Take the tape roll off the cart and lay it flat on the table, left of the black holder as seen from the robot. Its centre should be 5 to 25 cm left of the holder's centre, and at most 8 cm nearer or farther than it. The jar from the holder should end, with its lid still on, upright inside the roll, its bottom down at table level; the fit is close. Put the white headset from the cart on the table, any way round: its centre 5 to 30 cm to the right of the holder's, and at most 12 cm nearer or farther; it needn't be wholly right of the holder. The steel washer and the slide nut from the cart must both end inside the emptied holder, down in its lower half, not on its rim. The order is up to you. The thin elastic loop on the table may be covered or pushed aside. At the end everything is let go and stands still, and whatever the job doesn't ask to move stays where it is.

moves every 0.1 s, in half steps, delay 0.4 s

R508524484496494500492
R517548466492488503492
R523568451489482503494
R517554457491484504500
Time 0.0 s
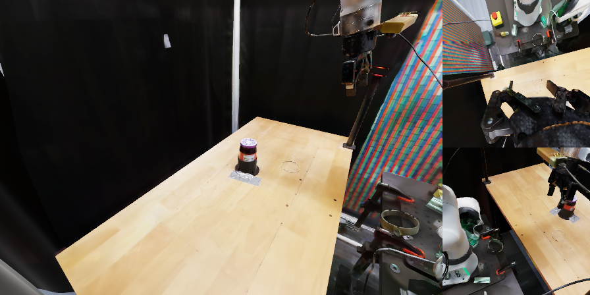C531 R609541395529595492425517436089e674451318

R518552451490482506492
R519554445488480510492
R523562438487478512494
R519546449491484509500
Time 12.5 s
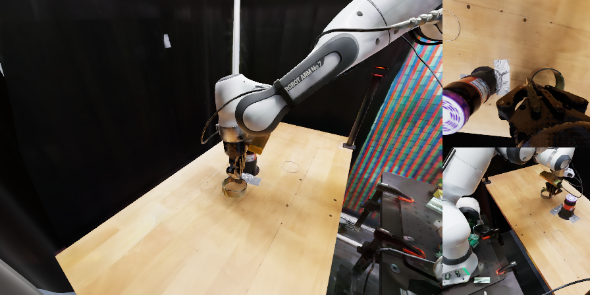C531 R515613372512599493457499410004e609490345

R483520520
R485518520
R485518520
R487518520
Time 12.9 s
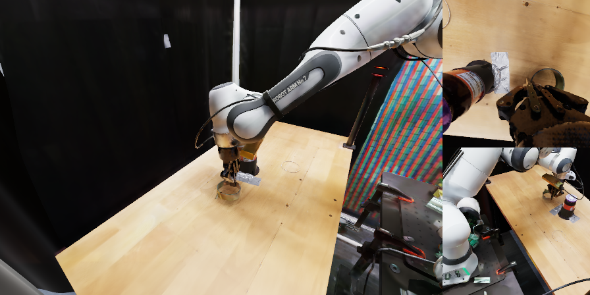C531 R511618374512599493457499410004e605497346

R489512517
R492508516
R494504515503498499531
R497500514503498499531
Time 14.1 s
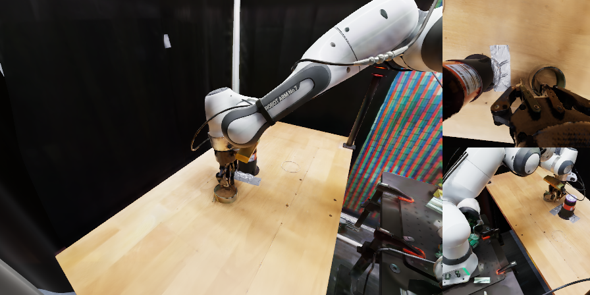C531 R509622377513599494457500410034e603503347

hold
hold
hold
hold
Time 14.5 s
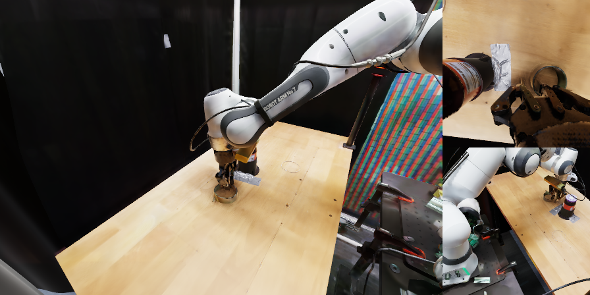C531 R508622378513599495457501410034e603504347

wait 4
R501456498
R501412498
R501372498502504505513
R504346497503506511513
R512338495506510514522
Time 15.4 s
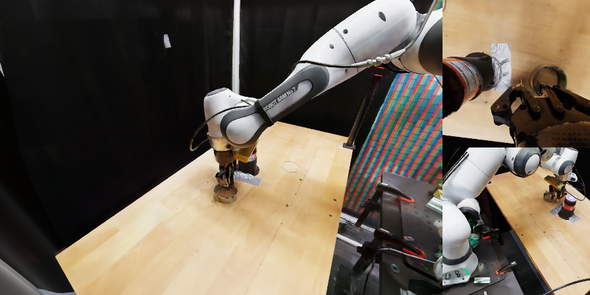C531 R508622378513599494458500409034e603503347

R524342492507512513514
R545356505508514511524
R559366521506516510517
R573404542505514507518
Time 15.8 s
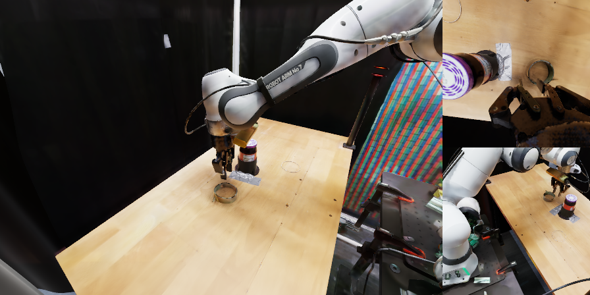C531 R505606379509600496457500410046e606496346

R582436555502512505509
R584464559501508503508
R581484562499504502506
R574494558501502503506
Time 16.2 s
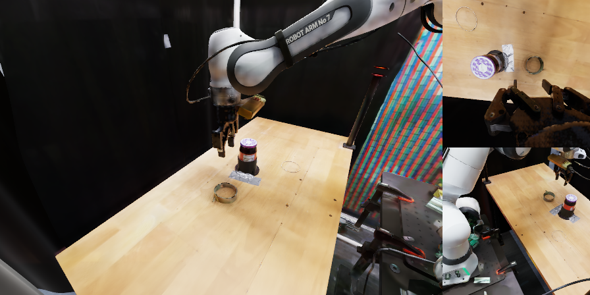C531 R506584382502600499454500411071e613483343

R563498552
R552498538
R541508525
R531514514
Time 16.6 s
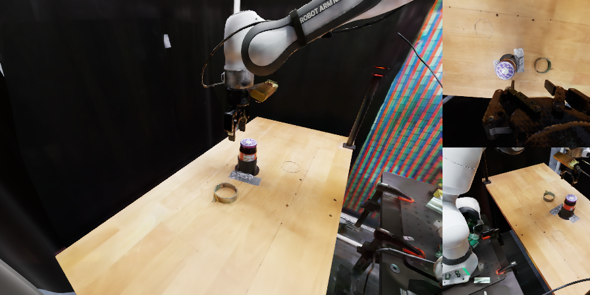C531 R516577393502600500450501413083e620477345

R525520508
R521520506
R520518506
R517516506
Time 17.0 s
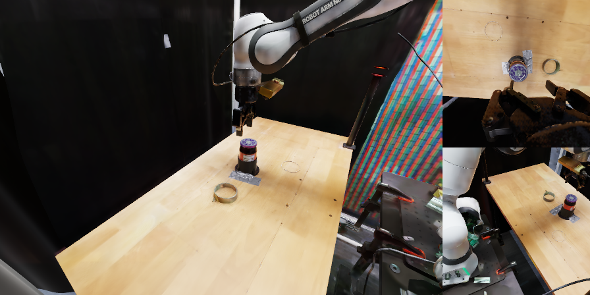C531 R523578401502600500450501414086e623475347

R515514506
R515514506
R513514505
R510512503
